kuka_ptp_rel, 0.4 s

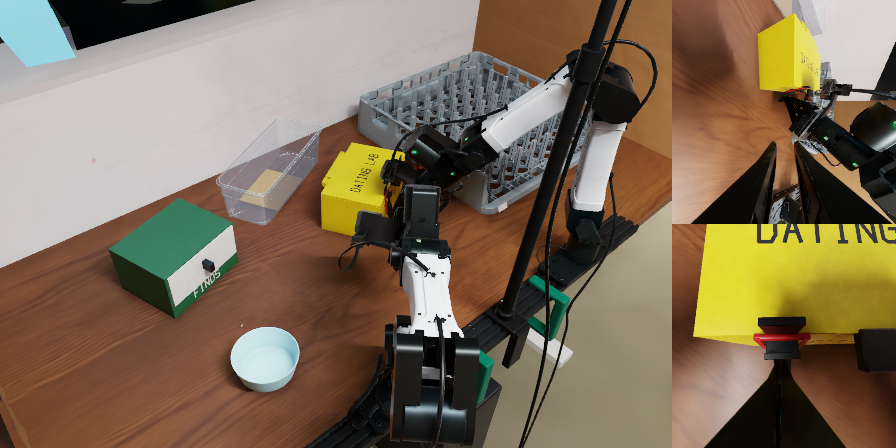R joints 39 94 47 -9 5 6, 315 -27 64, 50 27 -82, 49 -87 1, 0. L joints -45 32 20 -20 -4 -83, 195 83 157, 67 -52 -52, 28 -47 84, 17. Camera -356 698 881, 58 -48 -66, -63 -77 0

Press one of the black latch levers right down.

R: PTP_REL {A1 0.36, A2 0.64, A3 -0.24, A4 2.03, A5 0.35, A6 0.21}
L: GRIP(17.7)
